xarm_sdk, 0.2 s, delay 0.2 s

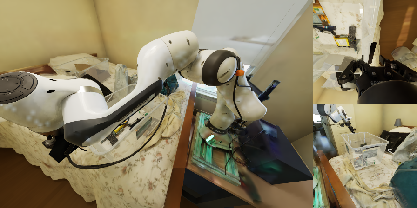R 635 494 275, 39 -13 -91, 11 99 -9, 62. Camera 223 556 679, 31 -72 -63, -89 -44 7
arm.set_servo_cartesian([635.1, 493.9, 274.7, -174.3, 23.6, 175.8])
arm.set_gripper_position(604)

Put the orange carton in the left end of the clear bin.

arm.set_servo_cartesian([601.7, 421.4, 332.8, -178.2, 23.5, 163.8])
arm.set_gripper_position(594)
